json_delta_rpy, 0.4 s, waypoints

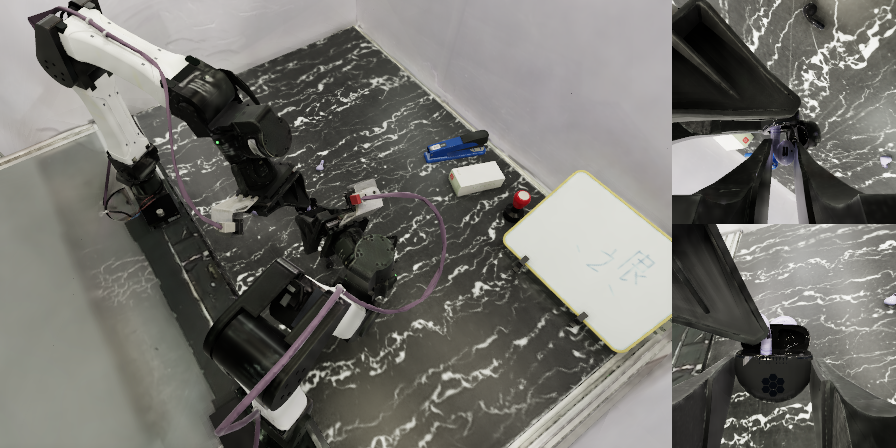R 232 -51 165, 3 100 3, 96 -2 -27, 50. L 214 -29 186, 19 -43 -88, -39 79 -48, 13. Camera 13 -445 831, 30 45 -84, 83 -56 0

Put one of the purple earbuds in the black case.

{"right": {"position": {"x": 0.1, "y": 0.0, "z": 0.1}, "grip": 0.07}, "left": {"position": {"x": -0.6, "y": -5.3, "z": -5.4}, "rotation": {"roll": -0.3, "pitch": -0.3, "yaw": 0.2}, "grip": 0.00}}
